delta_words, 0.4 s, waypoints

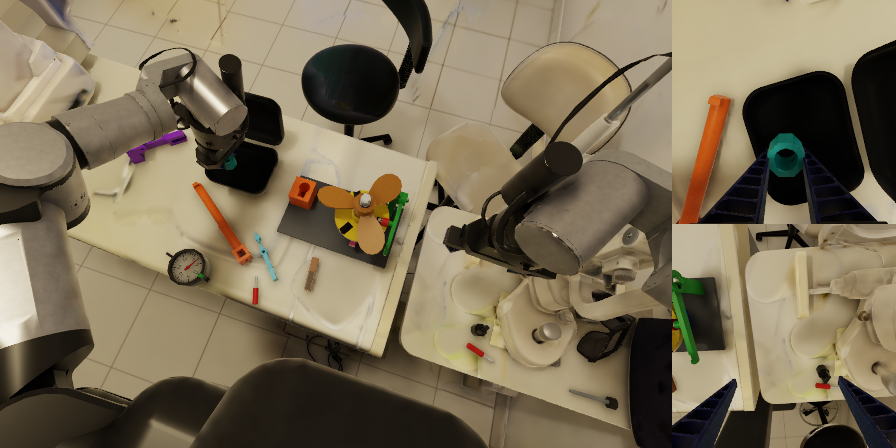R 258 589 143, 6 99 14, 94 -1 -35, 102. L -260 717 415, -22 96 16, 56 -1 83, 33. Camera 786, 0 94 33, 100 0 0

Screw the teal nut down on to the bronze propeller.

R right 0 open 1 L right 54 down 2 near 104 cw 8 close 33
